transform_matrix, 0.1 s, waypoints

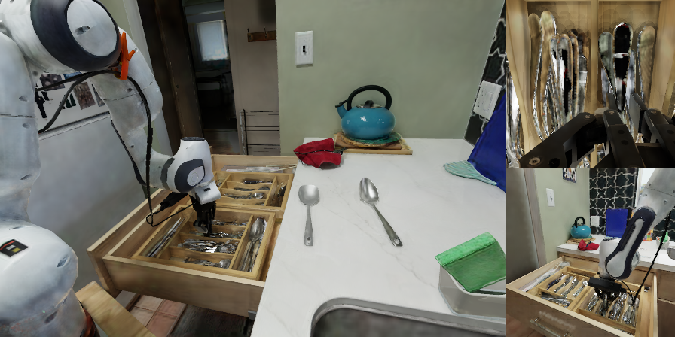R 454 110 -161, -1 3 -100, 94 34 0, 19. Camera 6 -451 398, 72 55 -43, 57 -82 -8
matrix: -0.342 0.940 -0.013 0.454 0.939 0.342 0.035 0.110 0.037 0.000 -0.999 -0.161; gripper: 0.019

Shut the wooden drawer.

matrix: -0.342 0.939 -0.010 0.452 0.939 0.343 0.035 0.110 0.036 0.003 -0.999 -0.158
